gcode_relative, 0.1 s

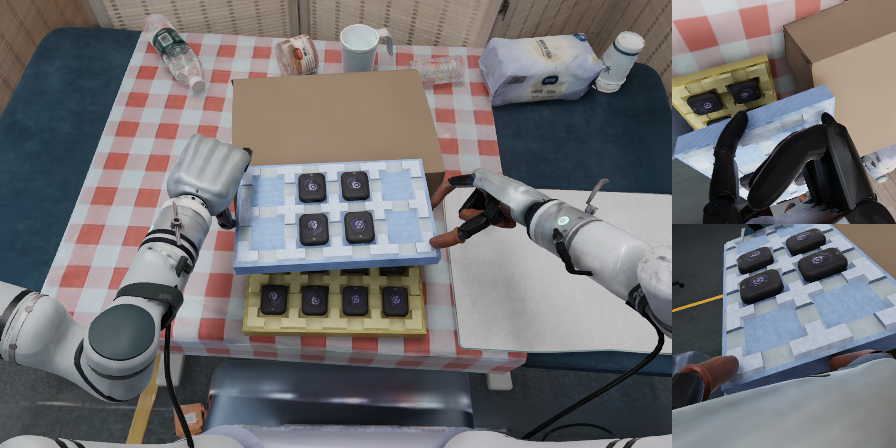R 343 -143 158, -2 85 -53, 95 -15 -27, 69, tips -6 81 137, -11 136 158, -17 76 90, -33 82 79, -47 83 64. L 386 151 157, 19 -41 -89, 96 -13 26, 74, tips 30 82 134, 44 144 144, 33 86 79, 49 84 69, 60 88 52. Camera 13 15 723, 50 -2 -87, 0 -100 2

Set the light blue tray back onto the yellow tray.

T1 G91 G1 X-11.3 Y-0.9 Z-9.3 A-0.1 B0.0 C-0.6 S74.4
T2 G91 G1 X-9.4 Y-1.6 Z-9.1 A0.0 B0.2 C-0.5 S73.7
